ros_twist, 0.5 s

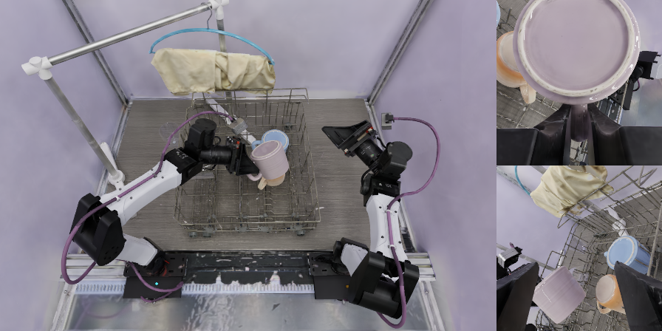R 320 -254 322, 85 53 5, 35 -49 -80, 88. L 248 -24 244, 16 -93 -34, -75 -34 57, 15. Camera -164 -9 970, 50 0 -87, -1 -100 -1

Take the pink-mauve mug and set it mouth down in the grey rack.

right_twist: {linear: {x: -0.003, y: 0.005, z: -0.002}, angular: {x: 0.00, y: 0.01, z: 0.00}}
right_gripper: {position: 0.088}
left_twist: {linear: {x: -0.038, y: -0.020, z: -0.053}, angular: {x: 0.32, y: -0.42, z: -0.20}}
left_gripper: {position: 0.000}
